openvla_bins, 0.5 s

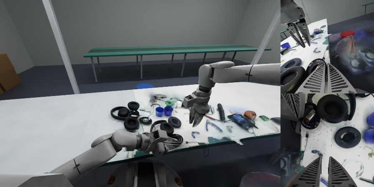R 325 186 700, 0 86 51, -22 -50 84, 23. L 199 274 608, 86 25 45, 15 71 -68, 4. Base. Camera 578, 0 -86 -51

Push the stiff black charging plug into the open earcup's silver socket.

100 154 91 128 137 133 47 128 128 128 128 128 128 0 128 128 128
